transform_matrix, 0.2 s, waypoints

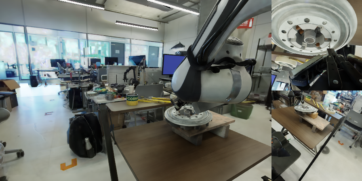R 689 118 164, 63 -16 -76, 3 98 -19, 3. Camera 243 530 358, 89 -40 -20, -40 -91 2
matrix: -0.772 0.032 0.634 0.689 -0.094 0.982 -0.164 0.118 -0.628 -0.187 -0.755 0.164; gripper: 0.003

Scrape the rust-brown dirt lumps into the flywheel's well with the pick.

matrix: -0.775 0.040 0.631 0.684 -0.084 0.983 -0.165 0.118 -0.627 -0.181 -0.758 0.166; gripper: 0.000
